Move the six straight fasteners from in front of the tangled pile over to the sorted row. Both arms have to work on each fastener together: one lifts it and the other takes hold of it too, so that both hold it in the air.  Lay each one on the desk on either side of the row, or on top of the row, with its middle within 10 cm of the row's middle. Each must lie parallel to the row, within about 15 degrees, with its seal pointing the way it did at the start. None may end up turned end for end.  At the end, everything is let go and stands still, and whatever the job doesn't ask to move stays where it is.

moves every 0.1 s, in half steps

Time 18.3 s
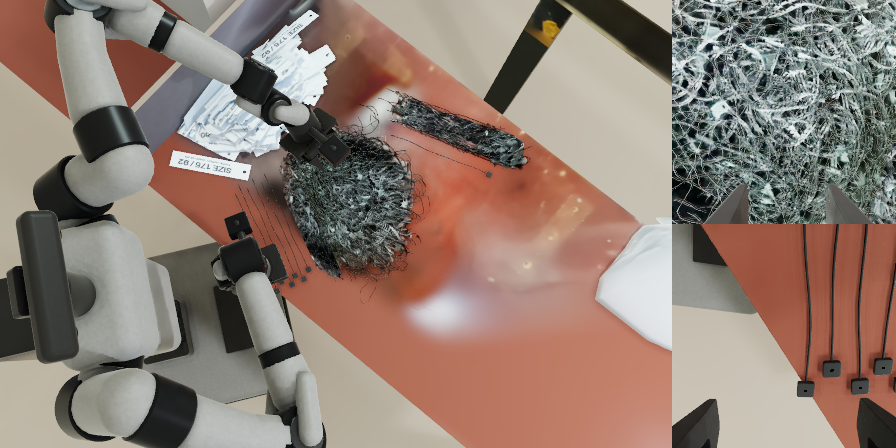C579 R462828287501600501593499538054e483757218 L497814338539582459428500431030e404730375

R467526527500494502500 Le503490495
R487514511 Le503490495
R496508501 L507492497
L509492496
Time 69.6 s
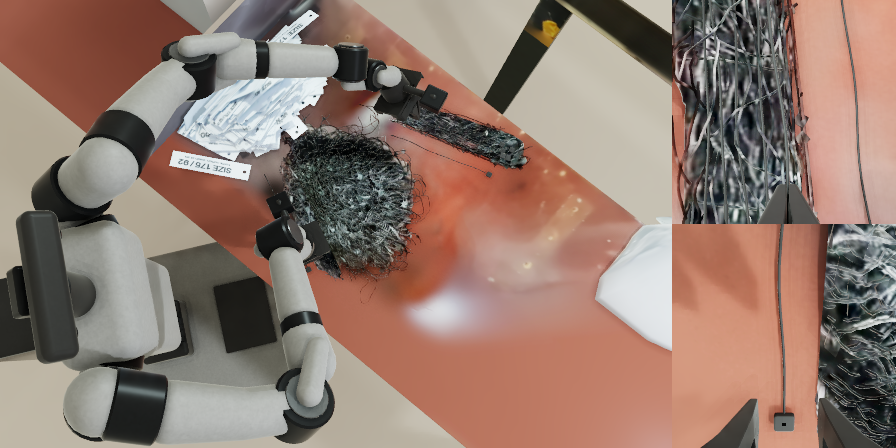C579 R483836297501600500591500542019e486740231 L543833368549583473451501413001e440757362

R494536501500494502493 L500524502
R495536503 L498530500
R495526505 L497528497
R495518503 L499522498498498500499
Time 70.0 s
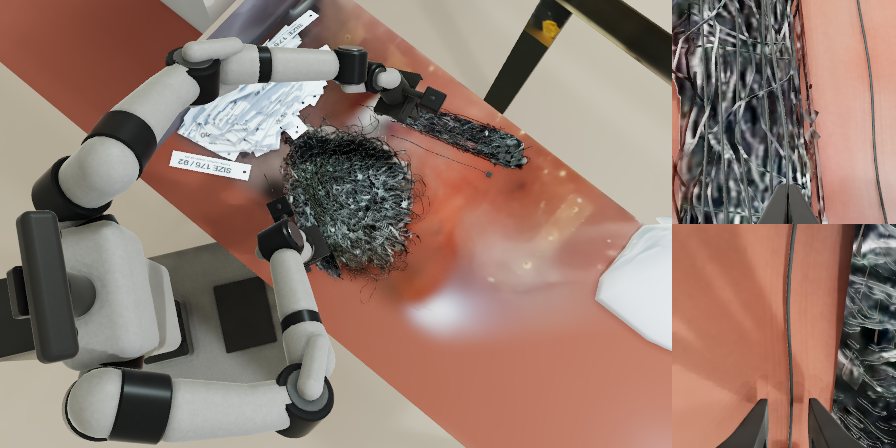C579 R482842297500600499590500544015e486743233 L543837369549583473451500413001e441759361

R495512503 L499516498
R495510503 L498514500
R496508501502498500495 L498510500
R498508501502498499495 L500508500
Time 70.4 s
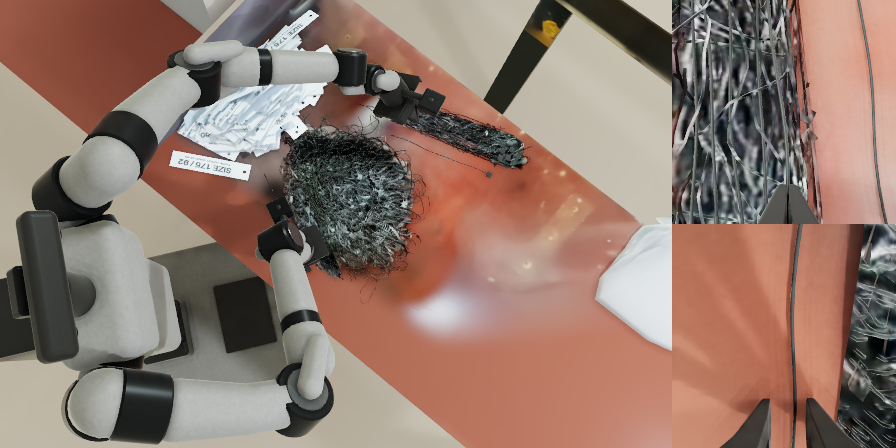C579 R482843297500600499590500544012e486744233 L543839368549583473452500413001e441760360

R496508501502498500495 L500506500502500500514
R492508498 L498504500502500500508
R492508498 L498504501500500500505
R490508498 L497502503
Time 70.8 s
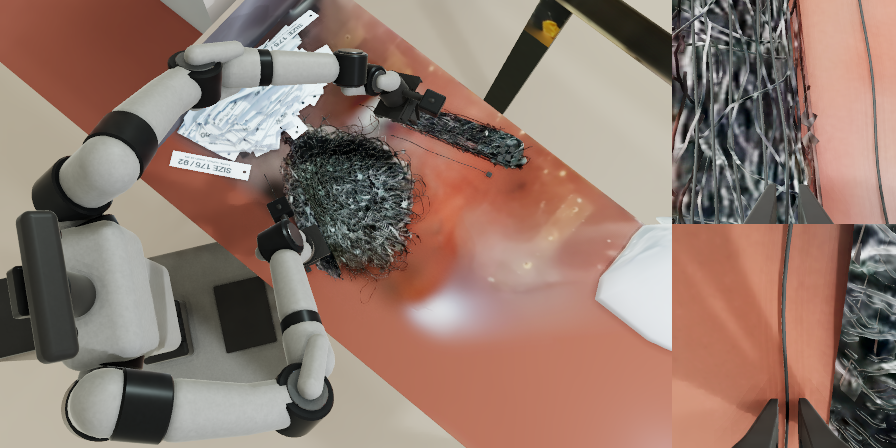C579 R483843297501600500590499544007e486744233 L543839368549583473451500413008e441760360

R490508498500498502492 L498492501
R490508498500498502492 L498480501
R488508497 L498452501500498502521
R488508497 L494432507502498500521
